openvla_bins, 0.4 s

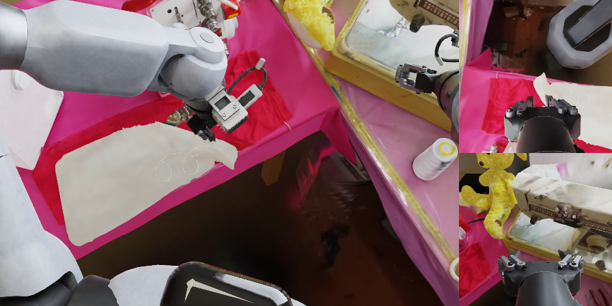R 334 -133 973, 7 -28 96, 99 15 -3, 90. L -20 -36 1107, 11 32 94, -77 63 -12, 27. Camera 1109, 0 -32 -95

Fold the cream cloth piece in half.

128 128 128 128 128 128 255 139 138 148 129 121 148 74
